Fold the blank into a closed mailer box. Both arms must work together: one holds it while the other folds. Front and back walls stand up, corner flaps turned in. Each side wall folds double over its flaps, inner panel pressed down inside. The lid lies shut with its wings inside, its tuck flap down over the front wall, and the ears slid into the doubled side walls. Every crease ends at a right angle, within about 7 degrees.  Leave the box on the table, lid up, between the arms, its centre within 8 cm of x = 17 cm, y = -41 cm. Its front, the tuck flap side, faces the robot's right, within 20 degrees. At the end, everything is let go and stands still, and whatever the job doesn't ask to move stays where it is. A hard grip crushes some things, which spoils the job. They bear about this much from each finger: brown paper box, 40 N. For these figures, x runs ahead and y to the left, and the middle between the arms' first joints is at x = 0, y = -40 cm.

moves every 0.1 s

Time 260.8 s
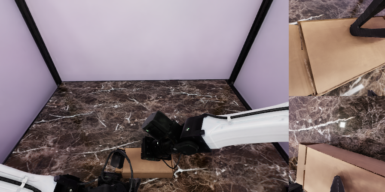C540 R497631321449582526586549514000 L486637303545566560589470466070

R503503498 L504496501
R503504499 L503497500
R503504499 L503497500
R503504499 L502498500
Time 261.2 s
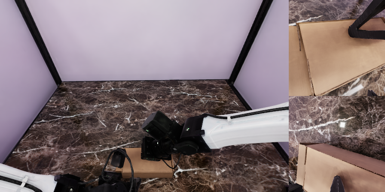C540 R497631321449582526586549514000 L487637303545566560589470466070

R503504498 L502498500
R503504499 L501499500
R503504499 L502498500
R503504498 L501499500
R503504499
R503503499
R503504499 L501498500
R503504499
R503503499
R503504499
R503504499 L501499498
R503504499 L501499496
R503504499 L501499494
R503504499 L501499492
R503503499 L500498491
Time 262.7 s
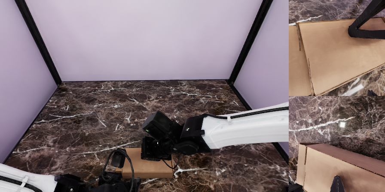C540 R497631321449582526586549514000 L487637303545566560589470466070

R503503499 L500497489
R503504499 L500496489
R503504499 L500495489
R503504499 L500493490
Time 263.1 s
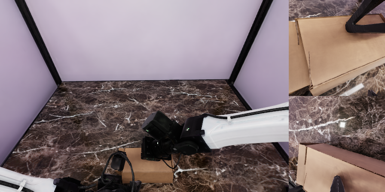C540 R497631321449582526586549514000 L487636300545566560589471466070

R503504499 L500492490
R503504498 L500490491
R503503499 L500489492
R503504499 L500488493
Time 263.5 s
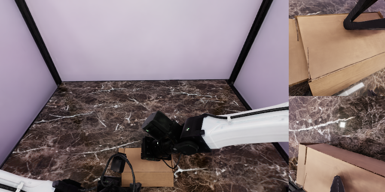C540 R497631321449582526586549514000 L487636299544567560590472466070

R503504499 L500488494
R503503499 L500489495
R503503499 L500490497501499497500
R503504499 L500491497501499497500
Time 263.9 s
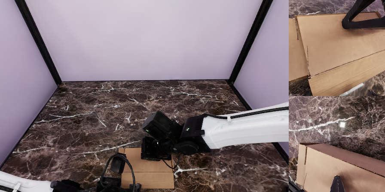C540 R497631321449582526586549514000 L487635298544567560590472466070

R503504499 L500491498501499497500
R503504499 L500491498
R503503499 L500492498
R503503499 L501494500
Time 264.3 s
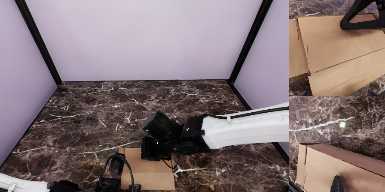C540 R497631321449582526586549514000 L487633297545566560589470466070

R503504499 L501497501
R503504499
R503504499
R503503499
R503503499
R503504498
R503504499
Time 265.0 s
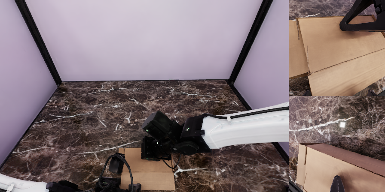C540 R497631321449582526586549514000 L487633297545566560589469466070

R503503499
R503504498
R503504498
R503503498
R503503498
R503503498
R503504498 L496500499
R503504498 L493499498
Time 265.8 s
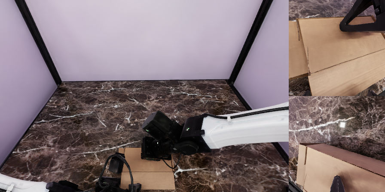C540 R497631321449582526586549514000 L487632297545565561589470466070

R502500498 L484492497
R501497498 L475485496
R503489496 L470485500493501497495
R506480494 L465494504486502497495
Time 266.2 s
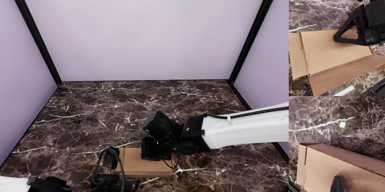C540 R497631321450582526586549514000 L486622297552560561585459467068

R508480482505501497500 L461511507480503499492
R510480469511502497500 L461522507477505501492
R510479459517503497500 L470531504475508502492
R509479456520504498500 L478536502475510502492
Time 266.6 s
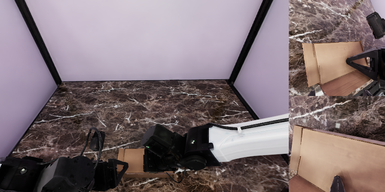C540 R501631310455584531589541518000 L480617305558561553580444478057

R508478462522506500500 L485539501475511501492
R508478467523508501500 L489539498475513500492
R509480473526509501500 L492534497475513496492
R503476479529510504500 L495530496475513494492
